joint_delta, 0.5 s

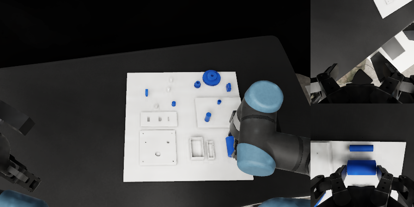R joints -204 -87 138 -142 -90 76, 391 -278 47, 0 0 -100, -99 17 0, 59. L joints -203 -117 116 -90 -91 18, 331 249 317, 0 -2 -100, -66 -75 2, 85. Camera 116 16 900, 47 -9 -88, -20 -98 0

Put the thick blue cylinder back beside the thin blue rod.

R500467491545500500526
